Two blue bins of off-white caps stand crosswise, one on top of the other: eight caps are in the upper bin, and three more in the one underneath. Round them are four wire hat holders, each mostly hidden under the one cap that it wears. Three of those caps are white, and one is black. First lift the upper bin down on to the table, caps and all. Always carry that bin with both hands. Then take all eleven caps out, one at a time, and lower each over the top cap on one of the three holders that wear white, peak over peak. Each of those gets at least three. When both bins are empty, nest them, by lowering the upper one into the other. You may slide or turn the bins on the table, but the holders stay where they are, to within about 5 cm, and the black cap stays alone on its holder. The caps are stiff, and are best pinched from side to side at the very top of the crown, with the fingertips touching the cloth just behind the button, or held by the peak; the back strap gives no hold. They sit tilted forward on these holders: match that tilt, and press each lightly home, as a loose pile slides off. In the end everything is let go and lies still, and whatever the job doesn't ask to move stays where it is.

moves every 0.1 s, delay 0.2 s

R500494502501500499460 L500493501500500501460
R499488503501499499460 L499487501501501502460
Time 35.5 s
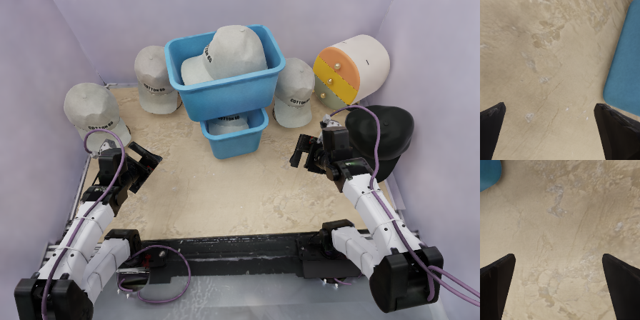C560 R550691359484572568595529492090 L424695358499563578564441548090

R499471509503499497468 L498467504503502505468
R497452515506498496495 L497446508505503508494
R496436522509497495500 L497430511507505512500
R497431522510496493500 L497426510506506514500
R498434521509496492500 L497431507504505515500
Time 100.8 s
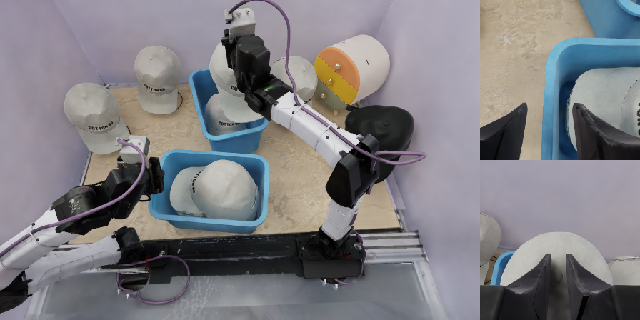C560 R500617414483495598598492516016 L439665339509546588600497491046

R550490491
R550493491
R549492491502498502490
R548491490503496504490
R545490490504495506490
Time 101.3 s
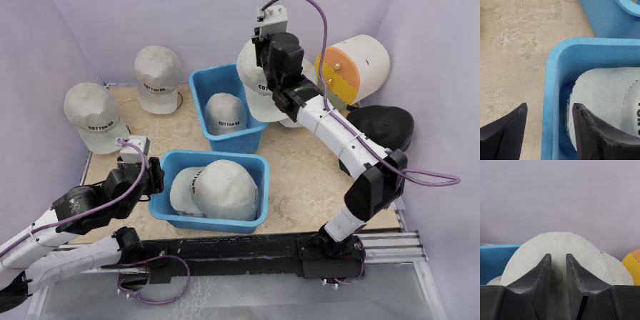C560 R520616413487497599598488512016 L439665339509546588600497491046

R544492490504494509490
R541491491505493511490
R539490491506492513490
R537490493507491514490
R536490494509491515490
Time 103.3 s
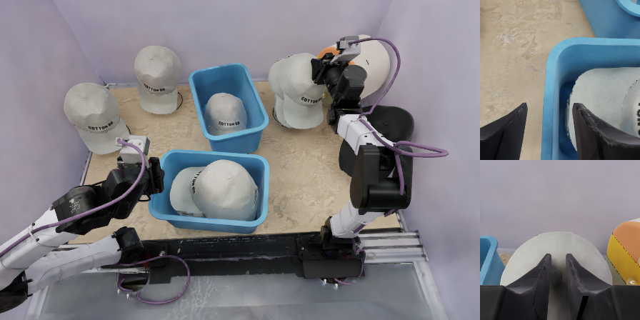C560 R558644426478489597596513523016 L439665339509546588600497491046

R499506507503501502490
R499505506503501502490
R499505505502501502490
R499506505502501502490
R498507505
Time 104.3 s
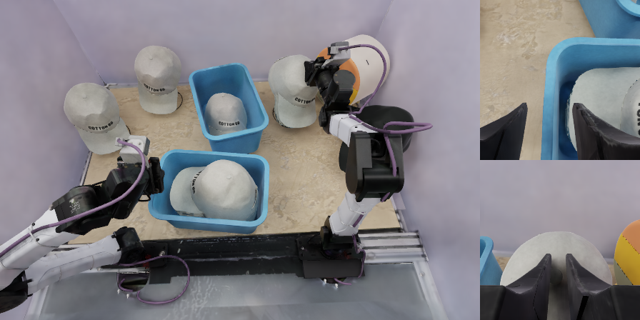C560 R555650431478486597596513524016 L439665339509546588600497491046

R501501500
R501502500
hold
R501501500500501502531
R501500500500501501531
R501500500500500501528
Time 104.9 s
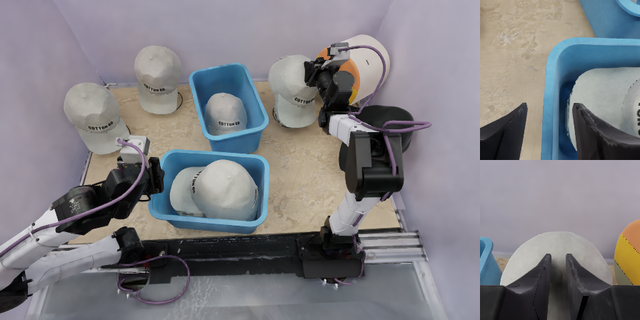C560 R555650431479485597596514523017 L439665339509546588600497491046

hold
hold
R499502500
R499502500
R499497500
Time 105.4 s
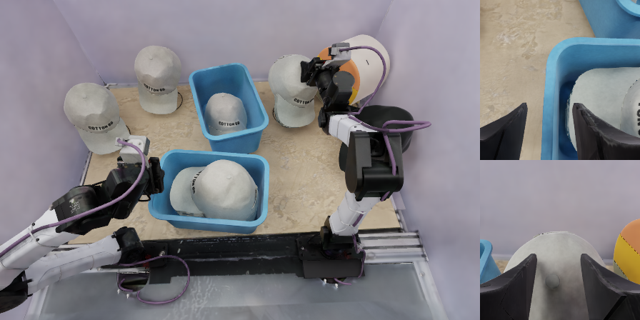C560 R555650431480485597596515522046 L439665339509546588600497491046

R499493500
R499480500
R499468500
R499452499
R499437497
R499445494
R499459493
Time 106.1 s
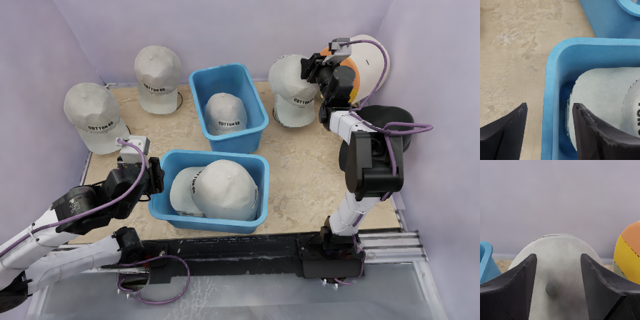C560 R555647433480487597596515522046 L439665339509546588600497491046

R499478493
R499488495
R499486496
R499483496
R499482496
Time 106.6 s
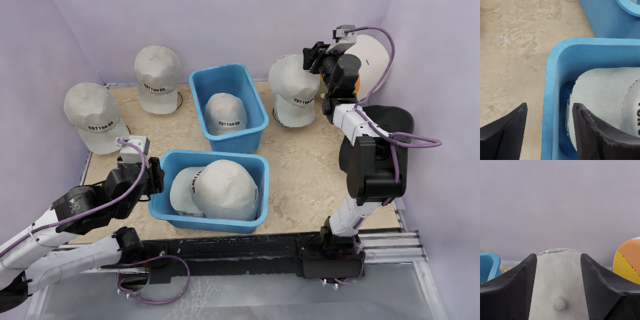C560 R555639432480486597596515522046 L439665339509546588600497491046

R499482495503500499500
R499486496
R500493498
hold
R501505502
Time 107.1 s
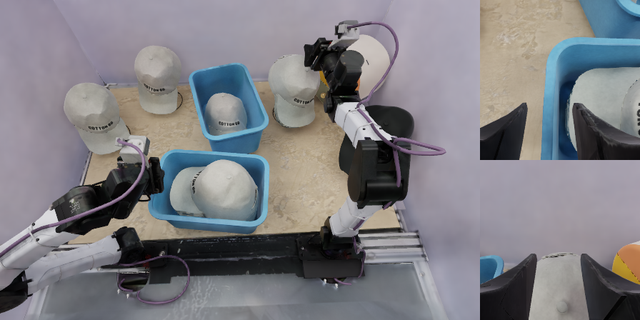C560 R555634431480485597596515522046 L439665339509546588600497491046

R500505502
R500505502
R500505502
R500505502
R500505502
R500504502
R501504501
R501505502
R495503502498500499500
R489501502496500499500
R475506503492500497500
R464510504489501495500
R464515504488502495500
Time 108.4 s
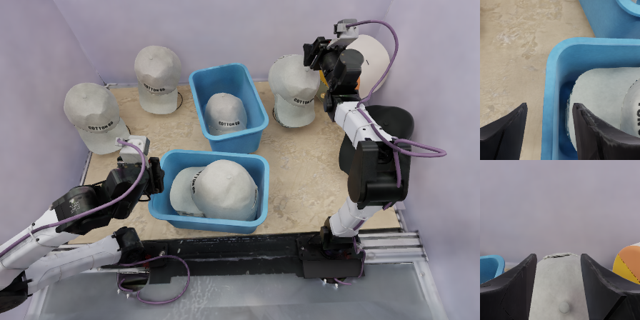C560 R553633431479486597596514523046 L439665339509546588600497491046

R466524504485503494500
R471531505484505493500
R470533505483506493500
R466533504484505493500
R466532504484505493500
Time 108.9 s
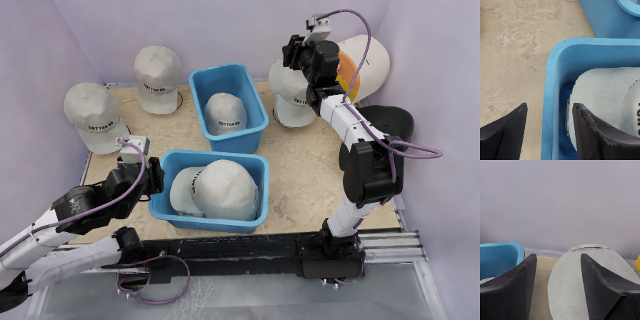C560 R535638431476502597597510524046 L439665339509546588600497491046

R468531503485505493500
R469530503486505493500
R468531501487505493500
R468531501487505494500
R468531501488505494500
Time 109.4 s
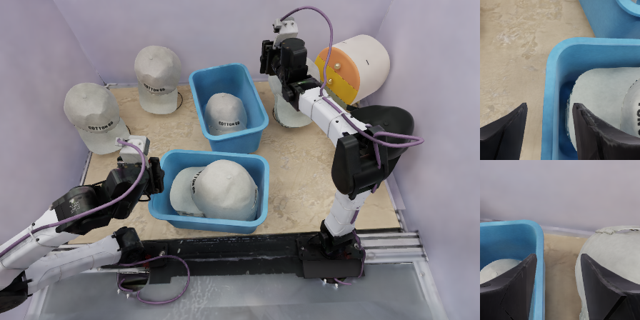C560 R520646432476517596597506523046 L439665339509546588600497491046

R468530501489505495500
R468530500490505496500
R480522499492505498500
R480522499493505499500
R479522500493506500500
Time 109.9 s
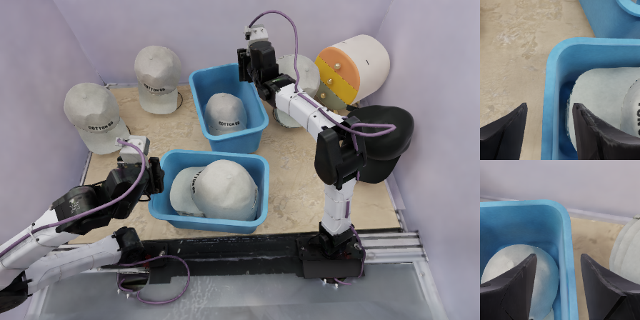C560 R504657432478531593597501523046 L439665339509546588600497491046

R471522501493505500500
R465529501492505500500
R465535499491504500500
R470535500492505500500
R479538503493505500500
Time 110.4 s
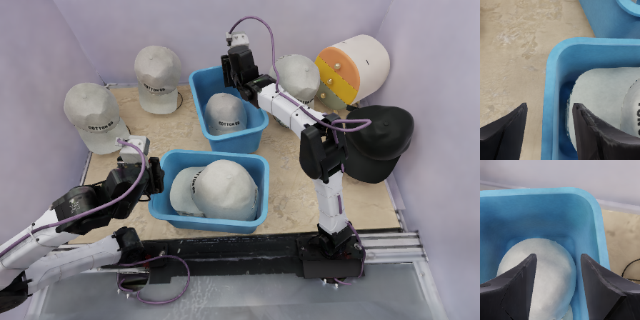C560 R490666432479539590597499523046 L439665339509546588600497491046

R485536506495506500500
R490533507496505500500
R494524506498505501500
R497518506499505502500
R498512506500504502500
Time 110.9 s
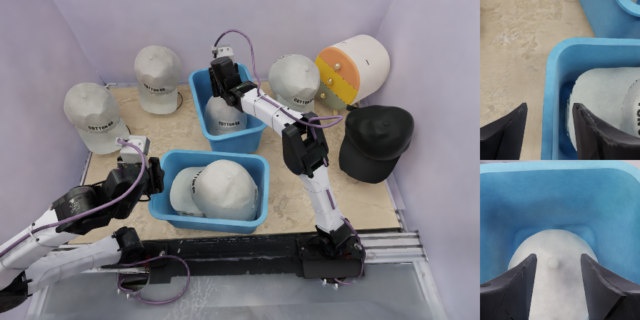C560 R483679433482546587598498522046 L439665339509546588600497491046

R498510507501504503500
R498510508502504503500
R499508508502504503500
R499506508503504503500
R500507508503504503500
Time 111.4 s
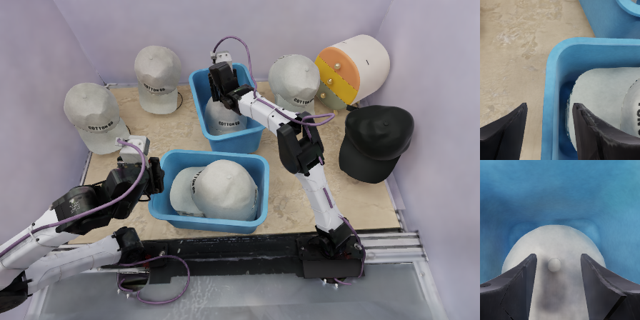C560 R482686434483548586598497521046 L439665339509546588600497491046

R500507508503504503500
R501508508502504503500
R502507506501504503500
R502506505501504502500
R502504503501503502500
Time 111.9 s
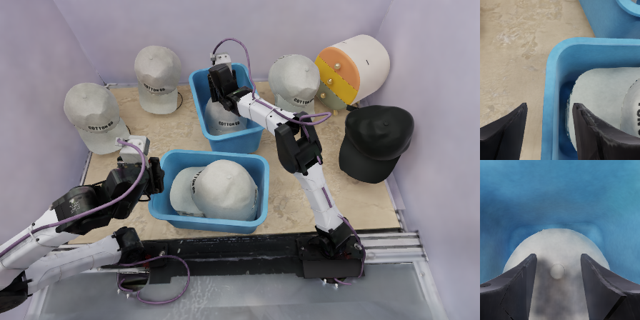C560 R481688435482547587598498521046 L439665339509546588600497491046

R502504503501503502500
R502504503501503502500
R502505503501503502500
R502505502500503502500
R502506501500503501500
R502506500
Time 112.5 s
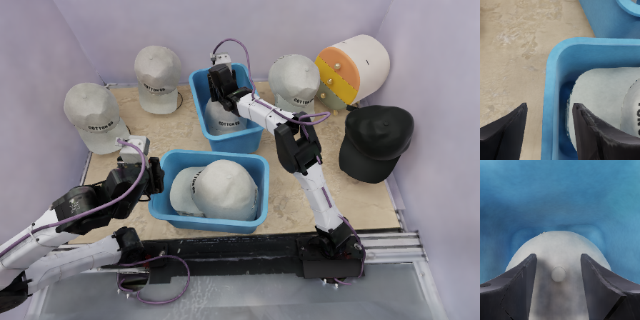C560 R480687436482545587598499520046 L439665339509546588600497491046

R502504500
R502502500
R501502499
R500502499
R500502499
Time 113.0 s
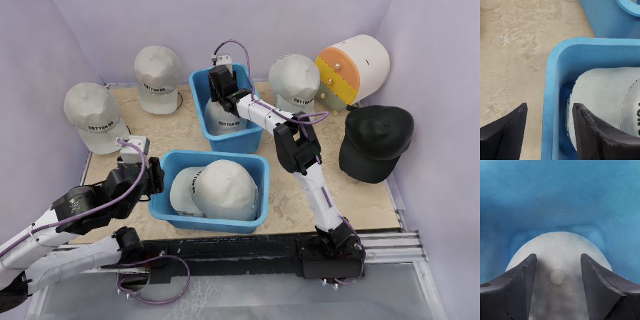C560 R481688436484545588598500518046 L439665339509546588600497491046

R501502499
R501502499
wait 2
R500502499
hold
R501502499499500499460
R501501499499500499460
R501501499499500499467
R499501498499499500486
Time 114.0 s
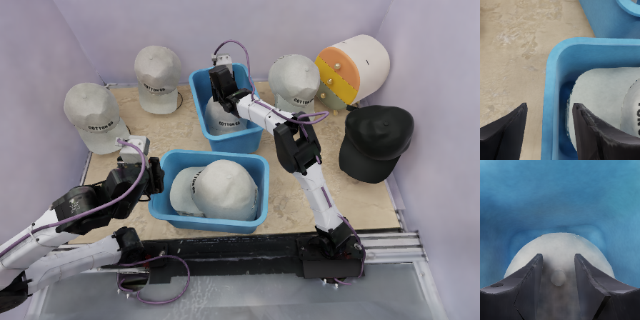C560 R481688436484545588598500518024 L439665339509546588600497491046

R499502499499499500485
R499502499499499500485
R498497499
R498493500
R498480501499498500490
R498468501
R497452500502497501490
R497438499505497502490
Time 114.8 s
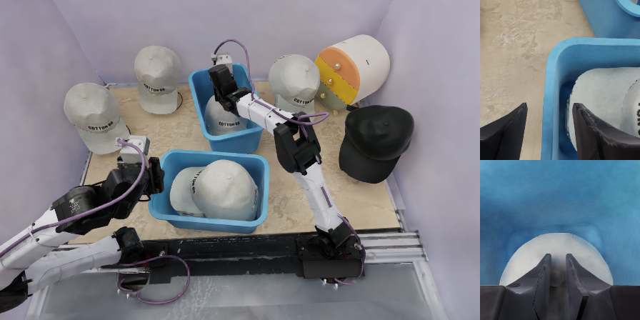C560 R481688436485547587598499518016 L439665339509546588600497491046

R498426495510497503490
R500416491514498504490
R502424492513498504490
R502428494513499505490
R503417490517499506490
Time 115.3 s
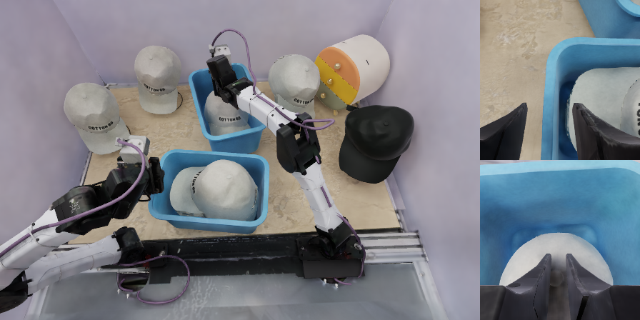C560 R481680435484548586598498520016 L439665339509546588600497491046

R502429491515500505490
R502416487519500506490
R501420491518500506490
R503409487521500507490
R503418490519500507490
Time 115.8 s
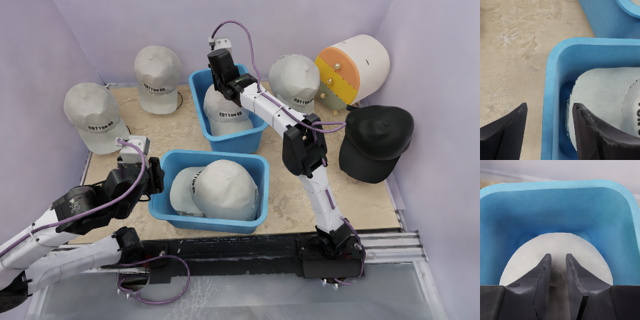C560 R482669432482543589598497521016 L439665339509546588600497491046

R505409486521500508490
R504419489519501508490
R505410484522501508490
R504420487520501508490
R506411482522501508490
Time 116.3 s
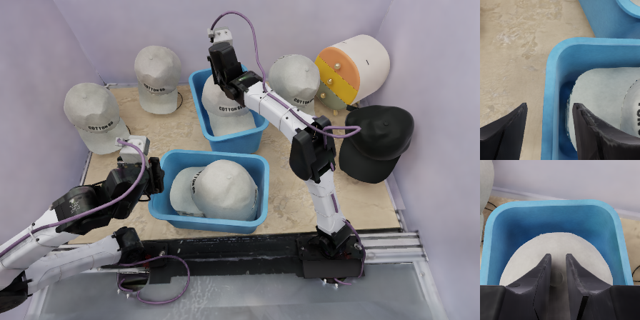C560 R483656428480534592597496522016 L439665339509546588600497491046

R506419487520501509490
R506430490517501508490
R508420485519501509490
R507430486517501508490
R508415478521500509490
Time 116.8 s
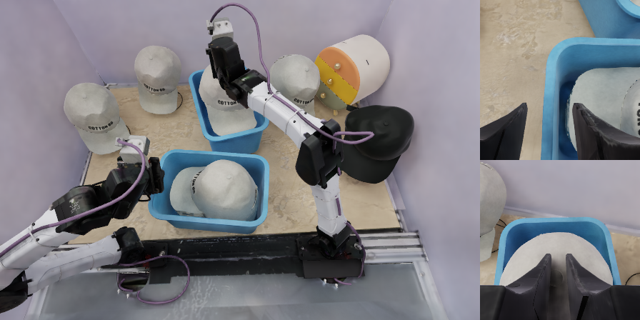C560 R483643425479523595597496522016 L439665339509546588600497491046

R508419481520500509490
R508427484518501509490
R508438489515501508490
R508450492512502507490
R507455493511501507490
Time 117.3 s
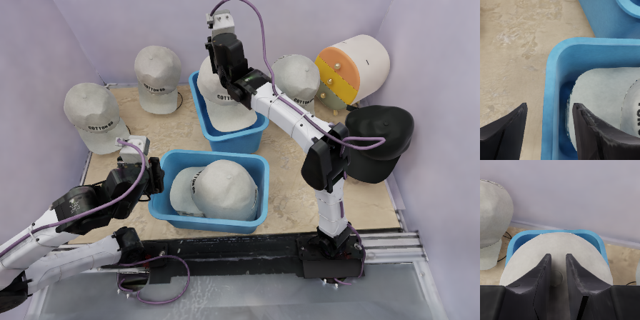C560 R483634422478515596597496523016 L439665339509546588600497491046

R506455492511501507490
R506457492510501507490
R505463493509500506490
R503476496506500504490
R500492501502500502490
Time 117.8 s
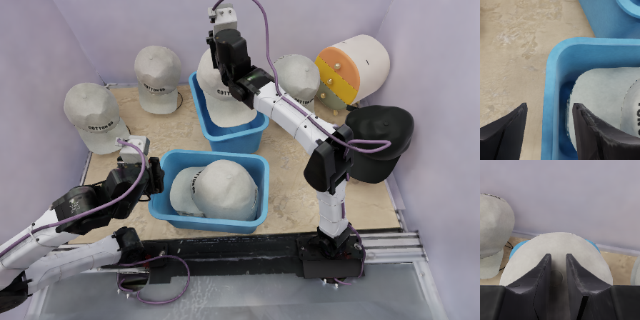C560 R485624420478507597598499522016 L439665339509546588600497491046

R497507503
R496513504497500498490
R496512504497500498490
R496512504497500498490
R496512504497500498490
R496512503497500498490
R498509502
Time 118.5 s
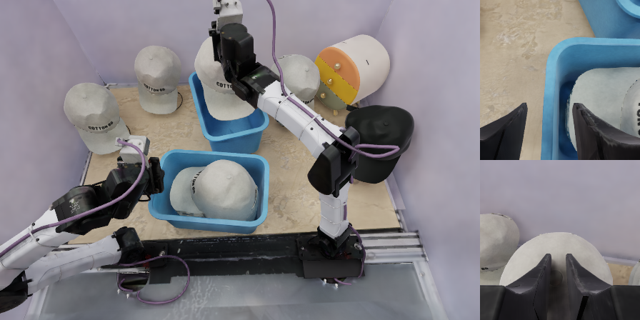C560 R485619419478502598598501522016 L439665339509546588600497491046

R499504500
hold
R500496499
R500496499
R500498500
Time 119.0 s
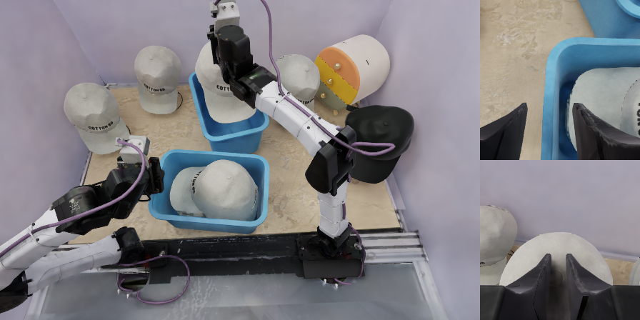C560 R485622420478505598598499522016 L439665339509546588600497491046

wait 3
R505495499501500500490
R509490498501500499490
R523487494502502495490
R537483490503503492490
R542480487504503490490
R554477485504504489490
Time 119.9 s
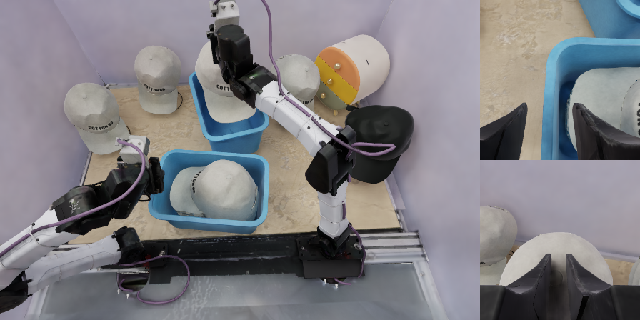C560 R486622419479506598598497522016 L439665339509546588600497491046

R558476486505504489490
R558482486505504487490
R556489487504503488490
R553493488504502490490
R551493489505500492490
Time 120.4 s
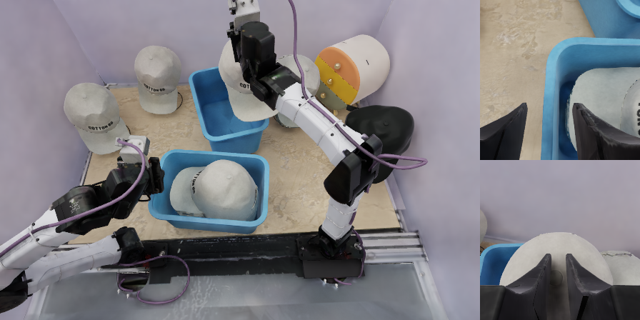C560 R503617416485504599598486515016 L439665339509546588600497491046

R551493490506499497490
R550491490508497500490
R549491490508496503490
R546492491509495506490
R544494492509493509490
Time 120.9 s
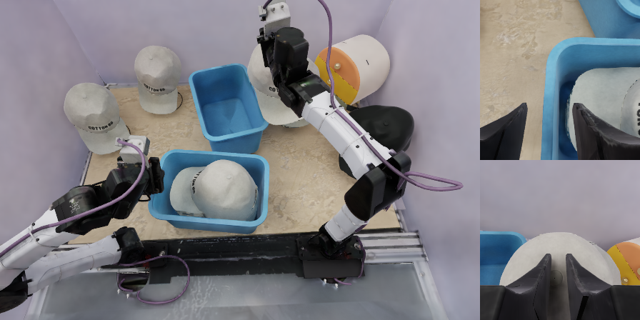C560 R523618413489504599597479512016 L439665339509546588600497491046

R541497493509492512490
R540499494509491515490
R537500494509490517490
R534500494510489518490
R532503496510488518490
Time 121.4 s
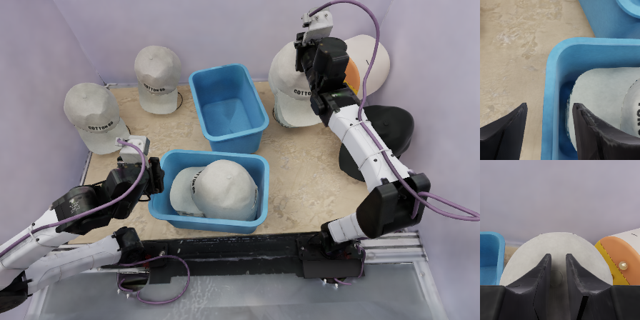C560 R543621413488499599599488512016 L439665339509546588600497491046

R529506498510488518490
R526507499510488517490
R515513505510489513490
R506520513509490510490
R499524516507492507490
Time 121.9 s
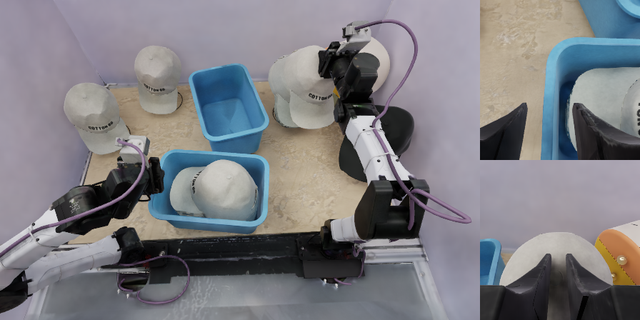C560 R560627414484491598598508517016 L439665339509546588600497491046

R495531519505494505490
R495529519505496503490
R495518515506497501490
R493518514505497500490
R493516511505498500490
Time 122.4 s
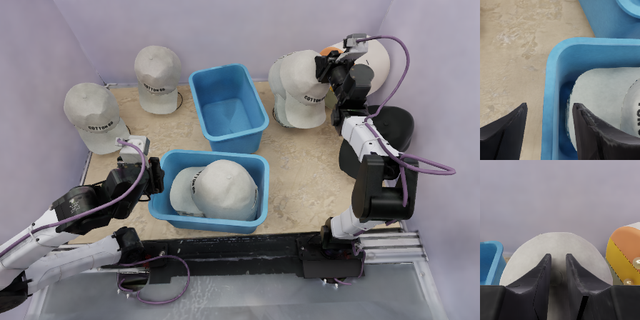C560 R560640423478486597596514524016 L439665339509546588600497491046

R491516510505498500490
R492516508503498500490
R493515507
R496511505
R496508505501499499490
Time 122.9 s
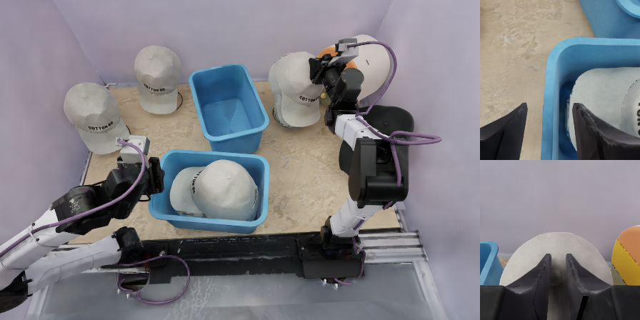C560 R557645428476484596596514526016 L439665339509546588600497491046

R497507505
R497507505
R497507507500500499490
R497507507
R498505505
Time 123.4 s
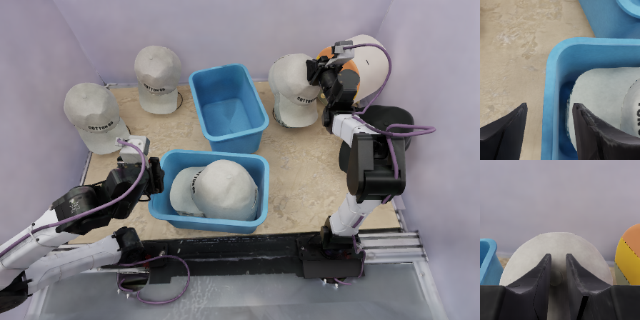C560 R556648430476484596595514527016 L439665339509546588600497491046

R498504503
R499505502
R499505502
R499504502
R499505502
R499504501
R499504501
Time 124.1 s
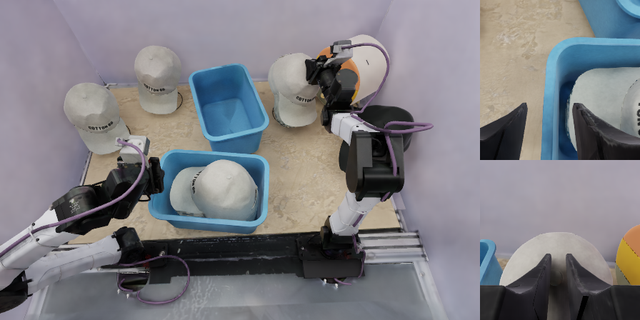C560 R555648431476484596595514527016 L439665339509546588600497491046

R500504500
R500504500
R500504500
R500504500
R500504500
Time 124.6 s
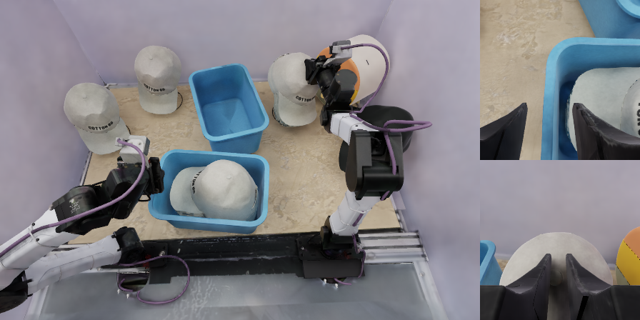C560 R555648431476483596595513527016 L439665339509546588600497491046

R500504500
R500504500498500500531
R500504500498500500531
R500504500498500500528
R500504499
R499504499
R499503499
R500503499
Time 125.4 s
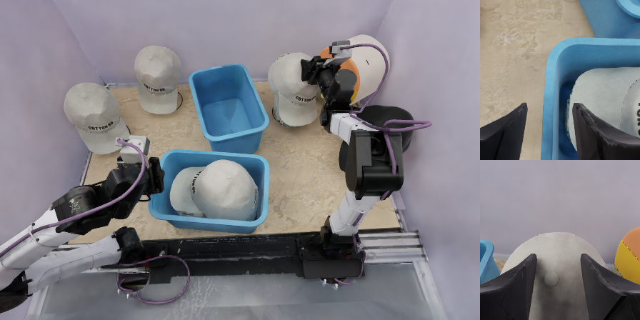C560 R555649432476483596596512526046 L439665339509546588600497491046

R499499499
R499495499
R500483499
R500470499
R500455497
R500440495
R500441492506500500500
R500451491507500500500
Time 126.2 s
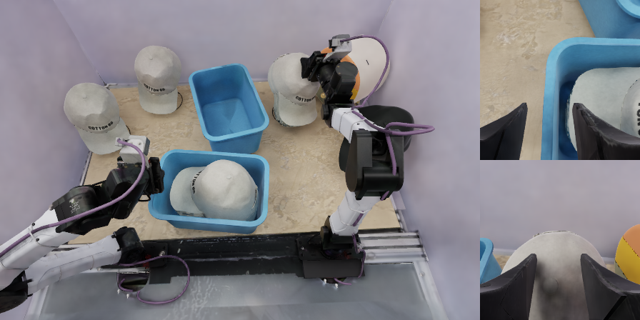C560 R555647434476490597596514525046 L439665339509546588600497491046

R500468491506500500500
R500477493505500500500
R500475494506500500500
R500473494507500500500
R500472494508500500500
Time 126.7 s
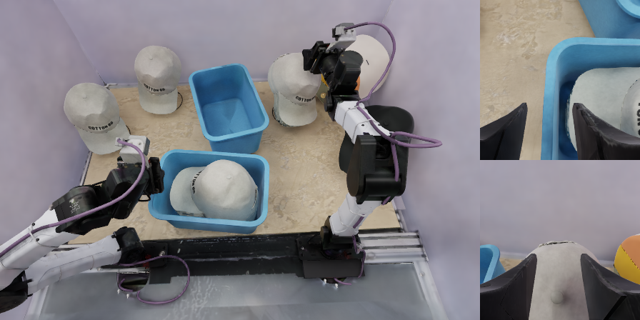C560 R555641433476492597596515525046 L439665339509546588600497491046

R500474494507500500500
R500480496506500500500
R500488499504500500500
R500497501
R500502502
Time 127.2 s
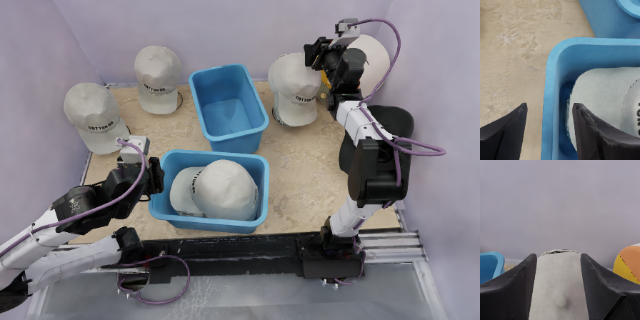C560 R555634431476486596596513526046 L439665339509546588600497491046

R500503502
R500504502
R500505502
R500505502
R500505502
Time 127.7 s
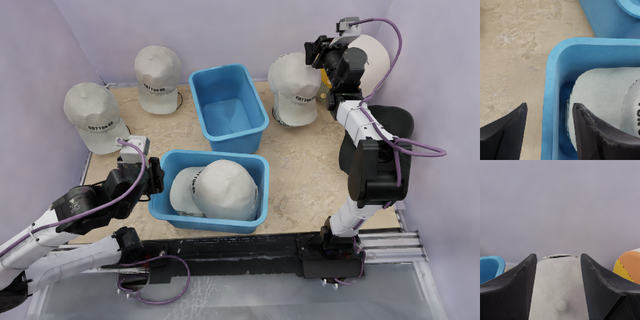C560 R555632431476484596596513526046 L439665339509547588600497491046

R500505502
R500505502
R500505502
R500505502 L501496500500503500500
R500505502 L502493500500505500500
R500504501 L509488498500512501500
R500503501 L515482498501519501500
L522478497501524501500
L526477496501528500500
L531478495501530500500
L533480494502532500500
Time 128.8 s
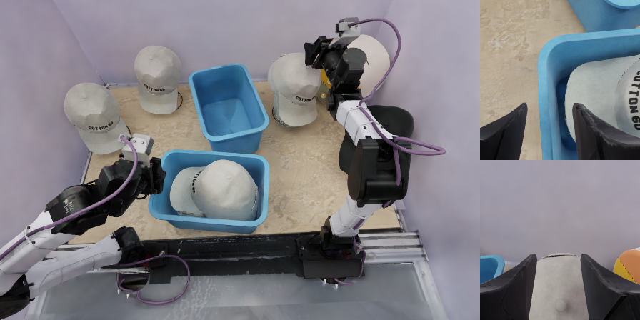C560 R555633432476485596596513526046 L442662338523549584597500474046

L536480494502533501500
L537481493502534501500
L538480493502534501500
L538479493502534500500
L538478493502534499500
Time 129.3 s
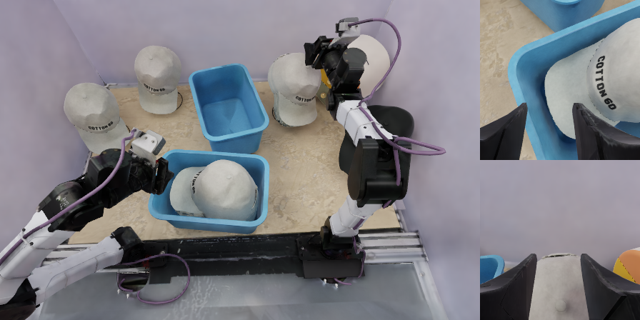C560 R555633432476485596596513526046 L451658336546552572583502445046

L537477492503534499500
L537477491503534498500
L537476490503534498500
L536476490502533498500
L535477489502533499500
